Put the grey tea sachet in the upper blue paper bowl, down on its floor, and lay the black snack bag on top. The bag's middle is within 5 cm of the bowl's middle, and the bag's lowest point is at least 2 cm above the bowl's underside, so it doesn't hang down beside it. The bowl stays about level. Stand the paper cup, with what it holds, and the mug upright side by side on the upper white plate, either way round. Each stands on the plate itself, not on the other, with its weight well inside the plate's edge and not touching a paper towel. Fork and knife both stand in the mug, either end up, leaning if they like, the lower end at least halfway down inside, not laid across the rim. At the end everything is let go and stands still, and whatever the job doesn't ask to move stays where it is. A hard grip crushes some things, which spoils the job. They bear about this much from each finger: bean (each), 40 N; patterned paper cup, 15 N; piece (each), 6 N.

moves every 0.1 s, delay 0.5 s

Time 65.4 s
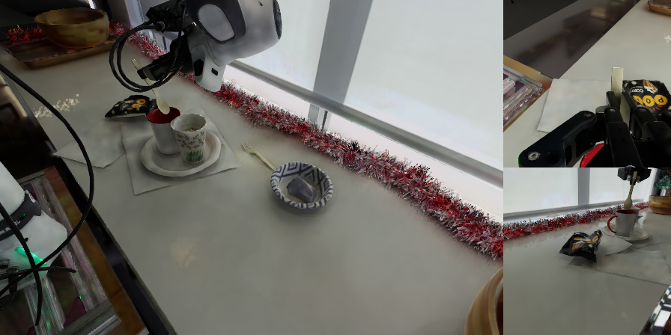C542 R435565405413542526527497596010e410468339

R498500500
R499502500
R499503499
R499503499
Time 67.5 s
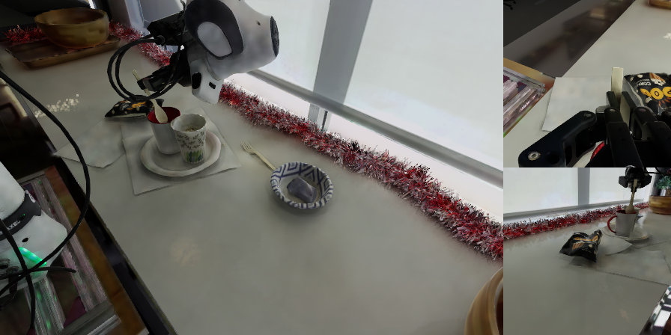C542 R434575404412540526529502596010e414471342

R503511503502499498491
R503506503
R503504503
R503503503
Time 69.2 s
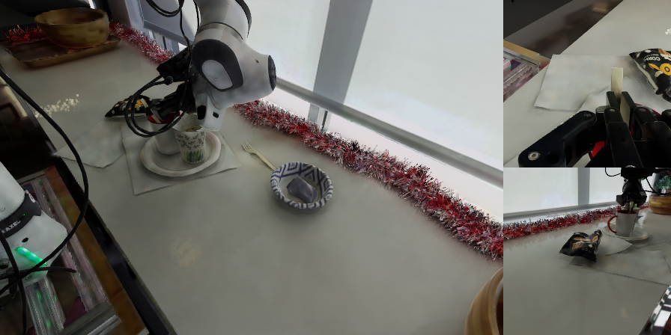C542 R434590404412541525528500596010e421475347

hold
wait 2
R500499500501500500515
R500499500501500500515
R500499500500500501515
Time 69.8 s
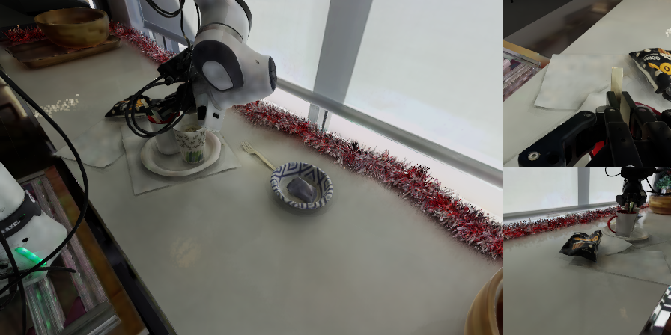C542 R434590404412541525528500596010e421475347

R500499500500500501507
hold
hold
hold
hold
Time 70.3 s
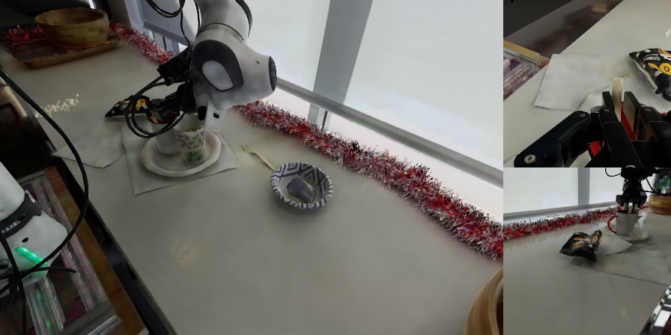C542 R435590404412541525528500596022e421475347

hold
hold
hold
R506490499
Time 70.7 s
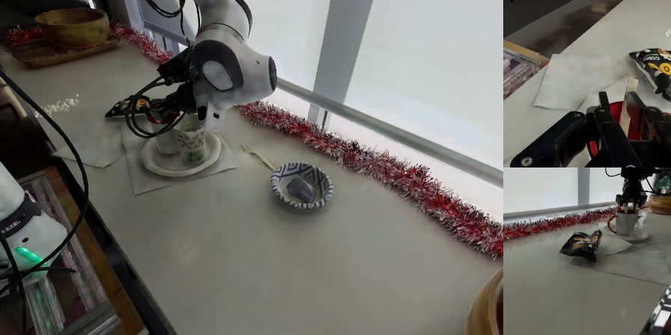C542 R435590404412541525528500596025e421475347

R512481497
R526469493499502499500
R538460488498503497500
R558466481495509492500
R573474475493514487500
R583491471490518484500
R586505470489519483500
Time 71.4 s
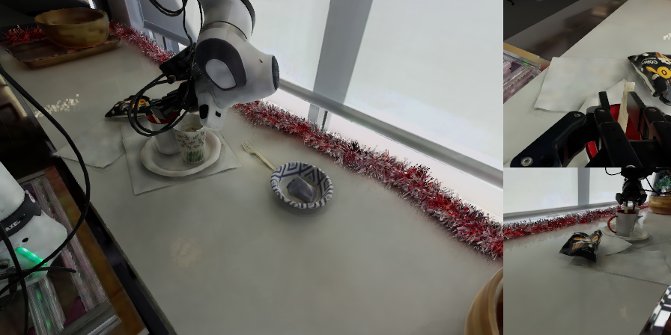C542 R437586404412539526528499596025e422475346

R587521472487520483500
R587531474486520483500
R587540476485519485500
R587545478485519486500
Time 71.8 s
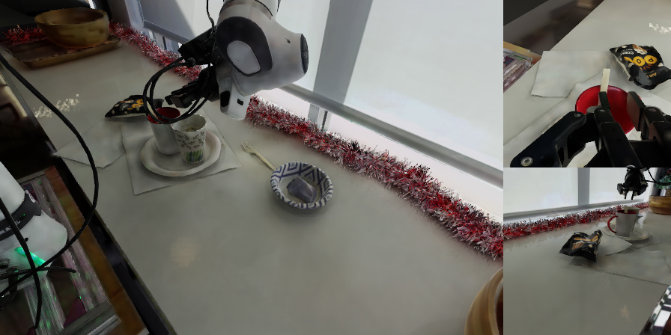C542 R454578401418546534537498593025e422475343

R584550479485518487500
R582552481485518488500
R571551485487516491500
R562548489489514492500
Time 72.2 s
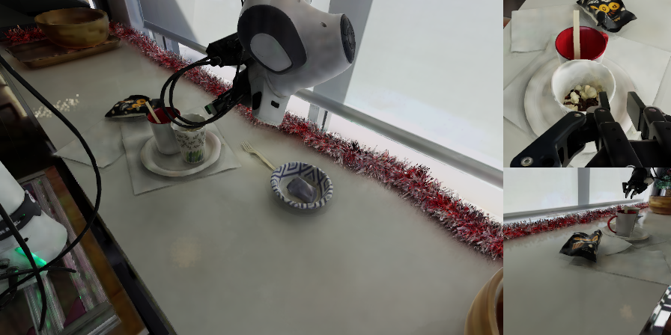C542 R483583391438563546558497581025e426476340

R547539493492511494500
R536531495494509495500
R524518498496506497500
R516509499497505498500
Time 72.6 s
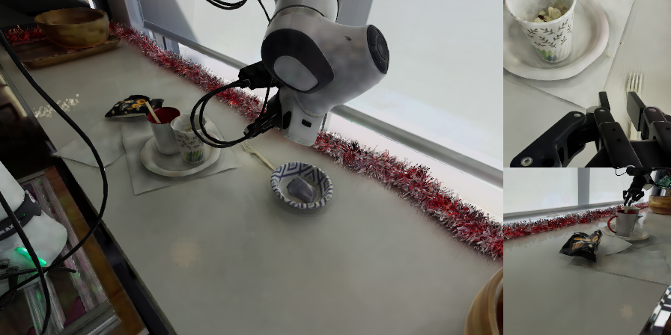C542 R504595385453575546569499572025e433481342

R512503500498504498500
R509500500498503498500
R508500500498503498500
R506501500498503498500
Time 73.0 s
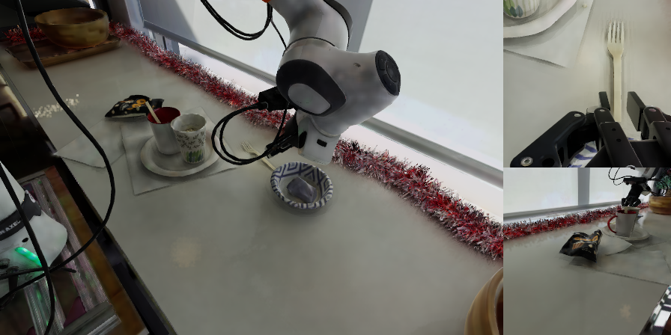C542 R516607383461580545575500566025e440488344

R505501500498503498500
R502501500
hold
R498501501
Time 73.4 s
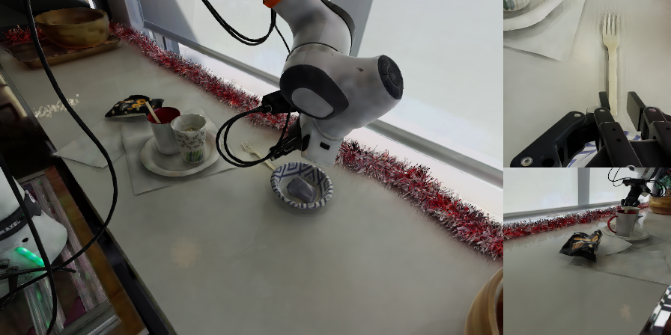C542 R518608383462581545576500565025e442490345

R497501501
R497501500
R497500499
R498499499
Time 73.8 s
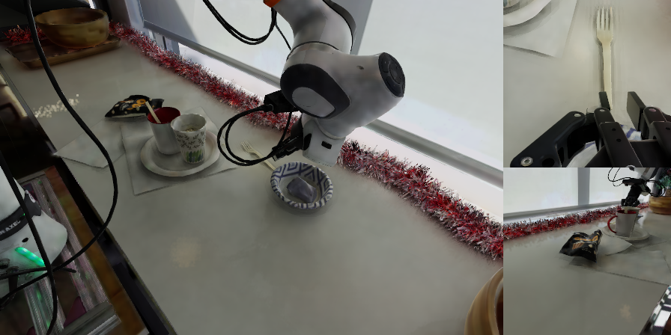C542 R520608382464582545578500563025e442490345

R499498499
R499498500
R499498500
R499498500
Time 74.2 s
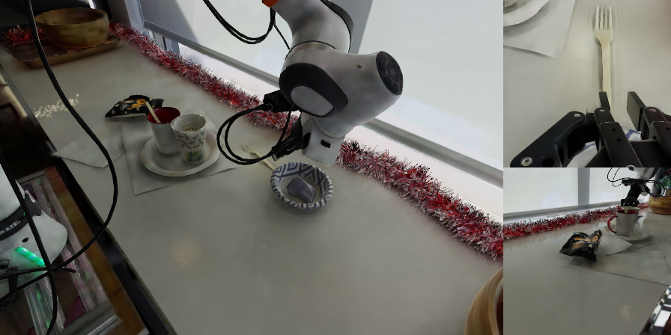C542 R520608383464582544578500563025e441490346

R495505506501499500506
R491512512501499500506
R485519518501499500505
R482524523
R485524519
R490523513
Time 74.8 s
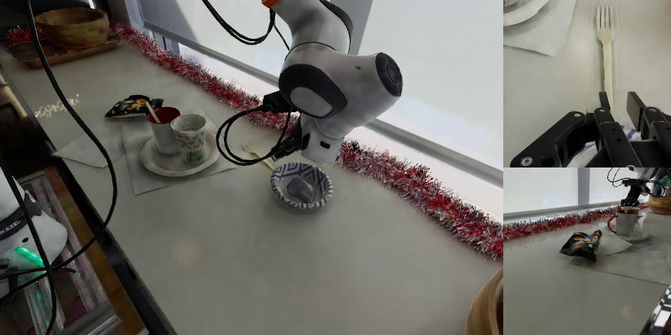C542 R519609383464582544578500562026e441490346

R497521506
R501520502
R503515500
R503511501
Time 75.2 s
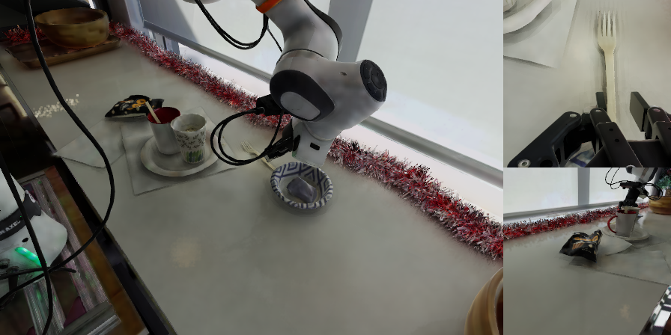C542 R515613387464582545579501562031e441490347

R503508501
R504506502
R504505502
R504505502
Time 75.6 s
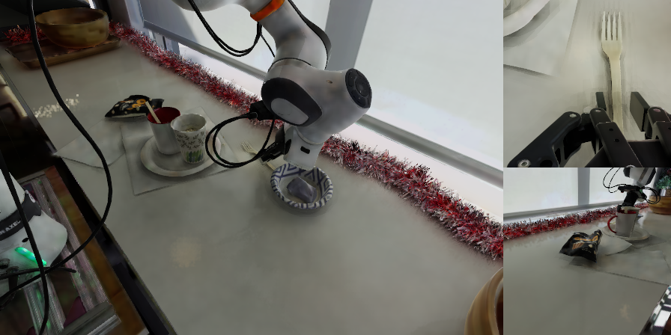C542 R513618389464582544579501561031e441491349

R504504501
R504502501
R504501500
R502499501
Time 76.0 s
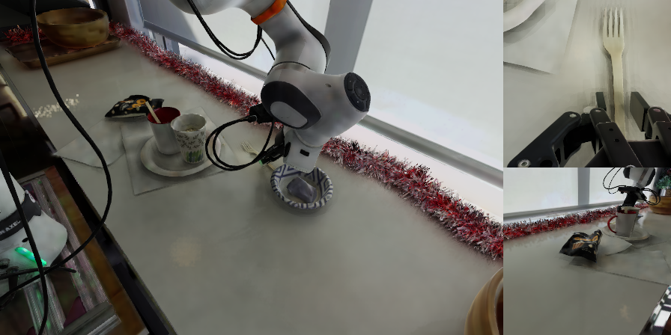C542 R513619389464582544578501562031e442491349

hold
hold
hold
hold
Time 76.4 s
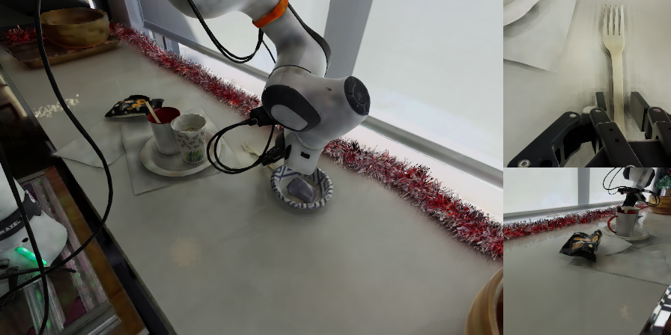C542 R513620389464582545578500563031e442492349

hold
hold
hold
hold
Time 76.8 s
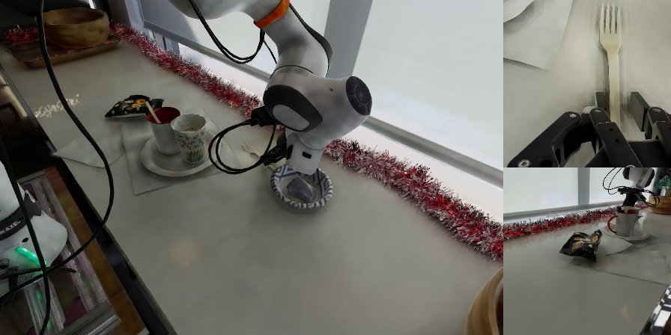C542 R514620390464582545578499563031e443493349

hold
R498499499500500501469
R498499499500500501469
R499499499500500501471
R499500499500500500481
R500500499500500500490
R500500499500500500492
R500500499500500500492
R500500499500500500492
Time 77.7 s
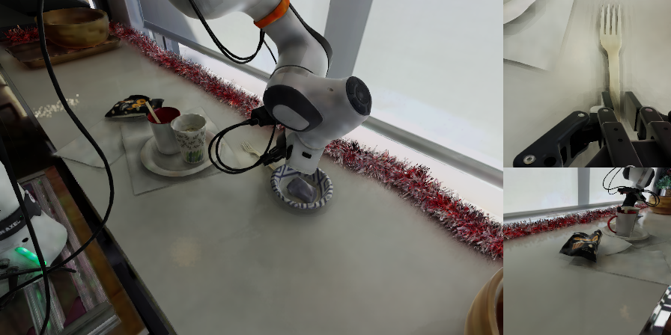C542 R514620390464582545578500563010e443493349

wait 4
R500488500
R500475500
R499454501499500499492
R497436501497499498492
R482422504491496493492
R466416506485492489492
R445417512479488483492
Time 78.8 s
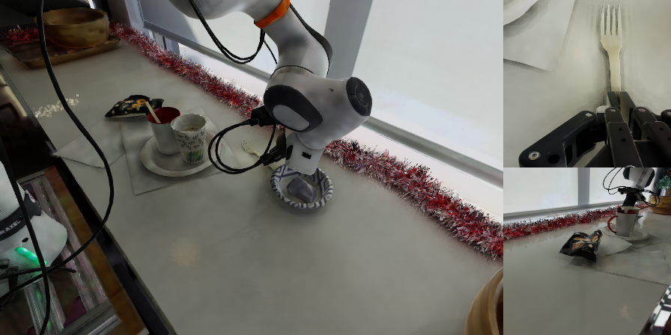C542 R514620390464581545578500563009e442492349

R430420515476486478492
R421427517474484471492
R416432516475483467492
R413442517477481463492
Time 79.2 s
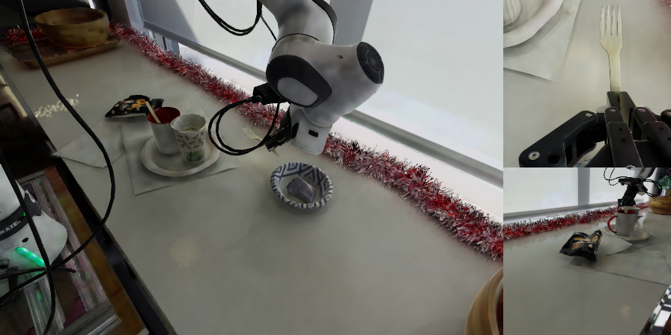C542 R514604390465583543576499565009e435485347

R412449517479479460492
R415461516482478458492
R418470516485478457492
R430482513489480461492
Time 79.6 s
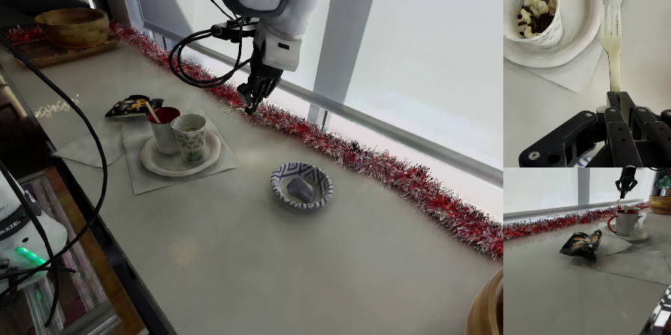C542 R498581395478596514564504577009e412470341

R440490512492482465492
R458495508495486473492
R472496508498489479492
R487496506500492486492
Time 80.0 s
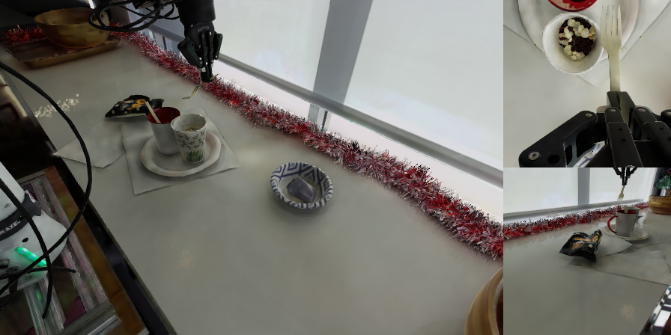C542 R472566402514598487547505588009e387463326

R496495506502494491492
R500495506503496494492
R501495507503496496492
R501496507503496496492
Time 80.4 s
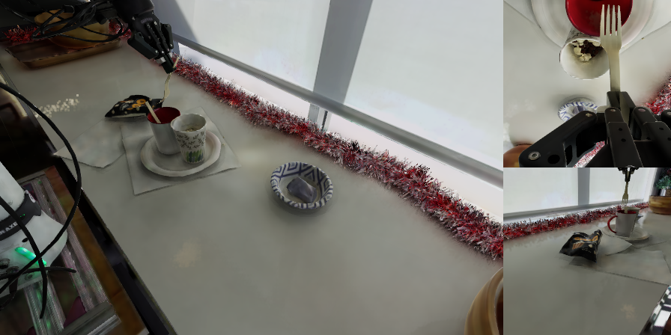C542 R452563405548586480532504595009e372464317

R501496507503496496492
R500496505503497497492
R498497503502498498492
R498498501
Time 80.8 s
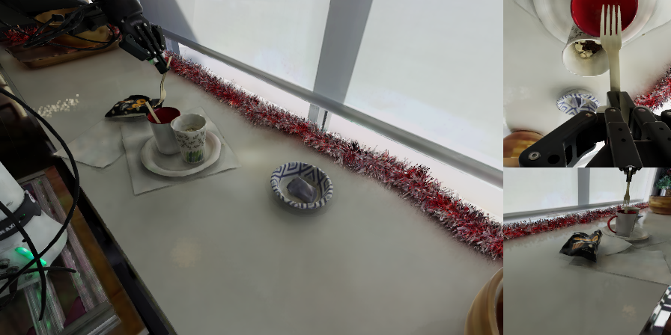C542 R450563405552583480531504595009e370465315

hold
hold
hold
hold
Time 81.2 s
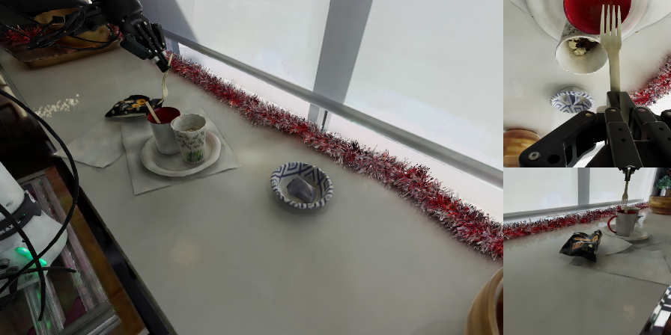C542 R451562406554582483528501596009e369465315

hold
hold
hold
hold
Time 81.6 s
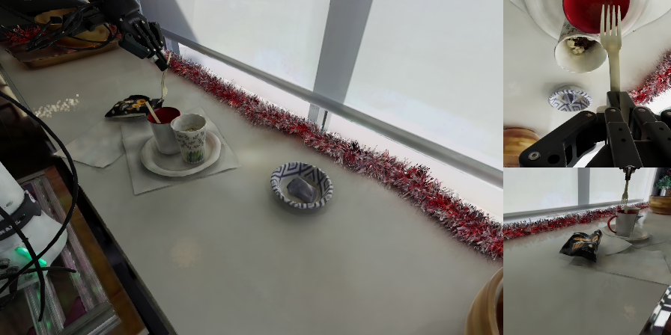C542 R450562406555582485527500596009e369465314

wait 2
R500510500
R499520500
R499533499
R499542499
R500549499
R501552500
R503548500
R503544501
R504535501
R504528501
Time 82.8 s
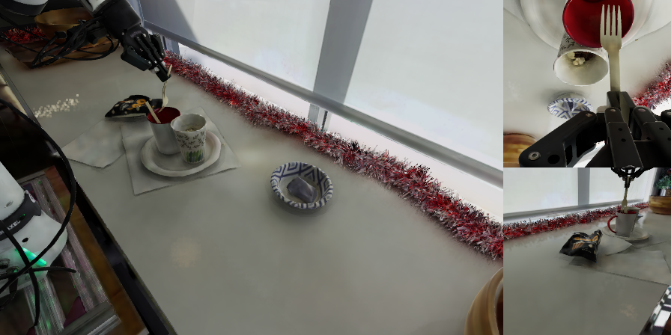C542 R449572406556582485527499596009e371465317

R504517501
R503509501
R503503501
R504500502
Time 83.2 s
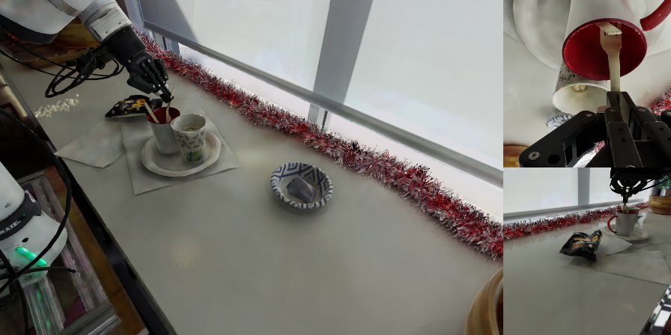C542 R449585406556582485527500596009e376464325

R504499501
R503499501
R502499501
R501499502
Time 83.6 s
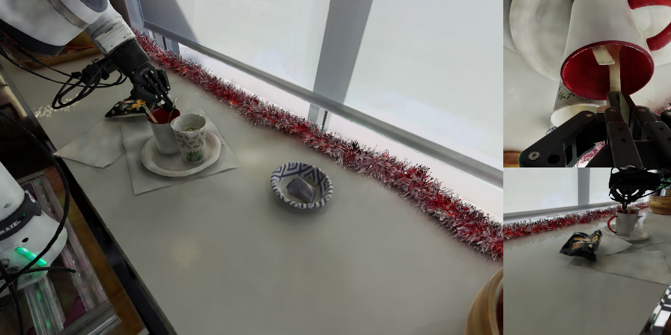C542 R449590406555582484527500596009e378463328

hold
hold
hold
hold
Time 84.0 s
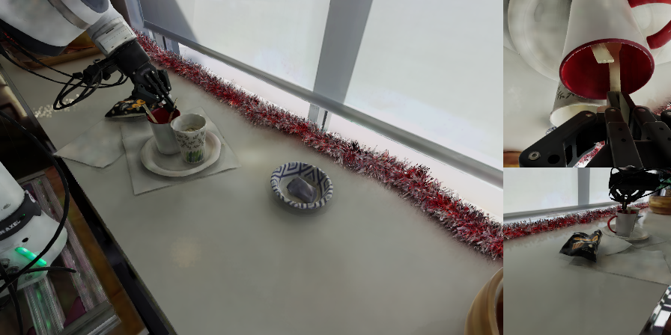C542 R450590405555582484528500596009e378463329

hold
hold
hold
hold
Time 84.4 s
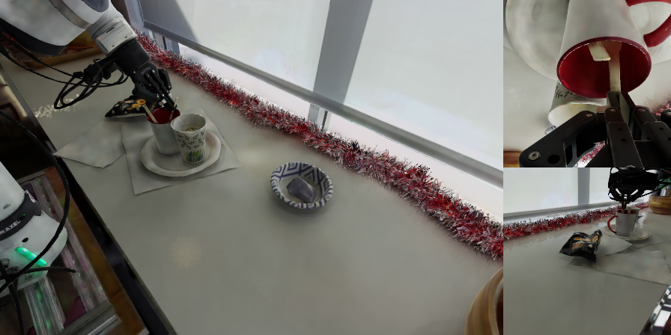C542 R450589406555582485528500596009e378463329

hold
R500500499500500500516
R500500499500500500516
R500500499500500500516
R500500499500500500507
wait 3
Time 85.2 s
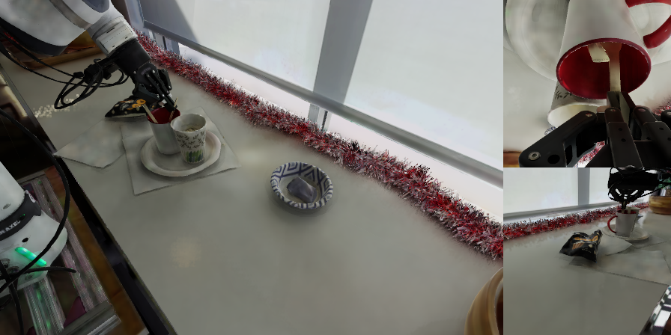C542 R450590406555582485528500596014e378463329

hold
hold
hold
hold
